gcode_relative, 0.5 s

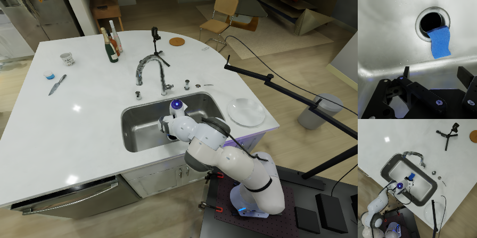R 416 530 -53, 32 13 -94, -36 93 0, 88. Camera -308 298 978, 58 17 -80, 27 -96 0

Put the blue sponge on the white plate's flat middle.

G91 G1 X-3.0 Y22.6 Z-47.4 A0.0 B0.0 C0.0 S87.7
